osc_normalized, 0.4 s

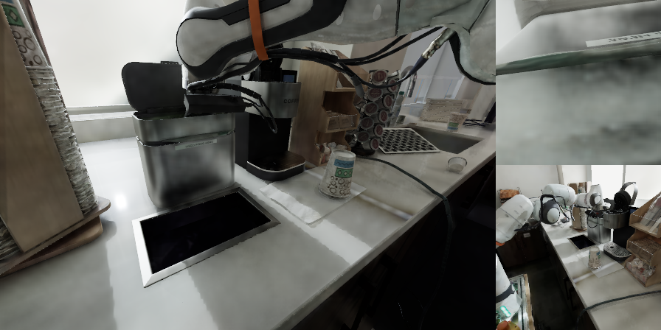R 785 292 106, 18 3 -98, 9 99 5, 58. Camera 265 487 313, 74 -53 -42, -57 -82 3

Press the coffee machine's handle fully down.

[-0.051, -0.012, 0.365, -0.007, -0.018, 0.025, 1.00]
